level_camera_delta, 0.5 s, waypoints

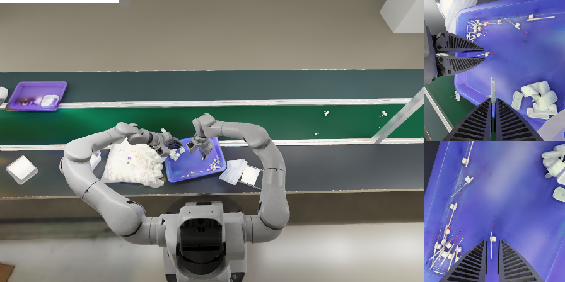R -29 1298 709, 1 100 0, -56 0 83, 19. L -162 1229 741, 56 77 30, -71 63 -31, 5. Camera 1326, 1 85 53, 100 -1 0

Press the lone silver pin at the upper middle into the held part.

R501499500500500500499 L492483519479439488495
